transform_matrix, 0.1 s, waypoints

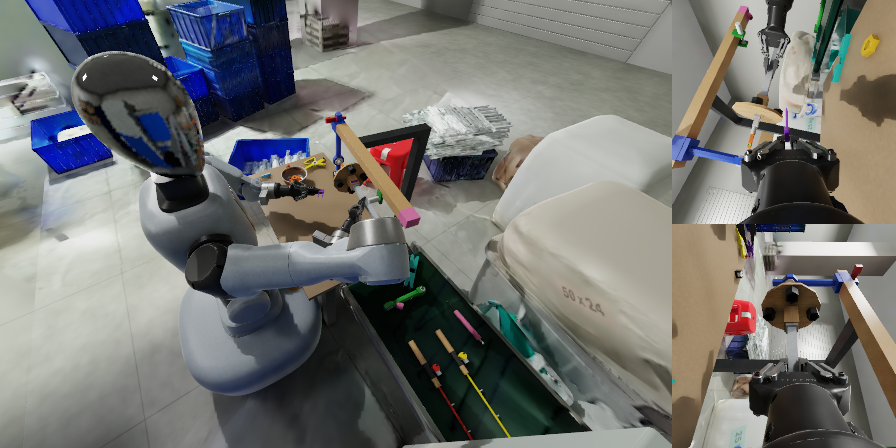R 506 -24 618, 81 59 1, -1 0 100, 18. L 427 192 529, 83 -55 5, -7 -20 -98, 10. Camera 75 -585 1304, 32 57 -76, 87 -49 0
right matrix: -0.587 -0.014 0.810 0.506 0.810 0.004 0.587 -0.024 -0.011 1.000 0.008 0.618; gripper: 0.018
left matrix: -0.551 -0.073 0.831 0.427 -0.809 -0.200 -0.553 0.192 0.207 -0.977 0.051 0.529; gripper: 0.010

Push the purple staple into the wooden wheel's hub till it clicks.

right matrix: -0.586 -0.014 0.810 0.506 0.810 0.001 0.586 -0.024 -0.009 1.000 0.011 0.618; gripper: 0.000
left matrix: -0.431 -0.138 0.892 0.434 -0.763 -0.471 -0.442 0.194 0.481 -0.871 0.098 0.541; gripper: 0.000
